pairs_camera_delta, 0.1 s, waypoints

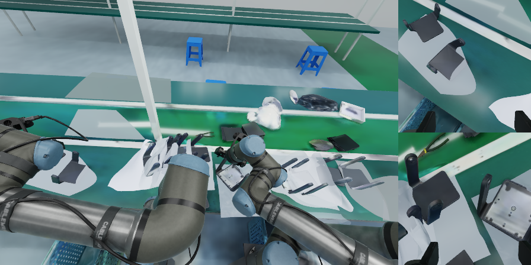R 138 137 852, -13 30 95, 89 46 -2, 88. L -581 88 642, -27 27 92, 86 -35 36, 87. Camera 982, 3 -67 -74

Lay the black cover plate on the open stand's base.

R: position x=-116 y=+112 z=+21 rotation rx=-4.1 ry=+0.8 rz=+12.9 | L: position x=+0 y=+0 z=+0
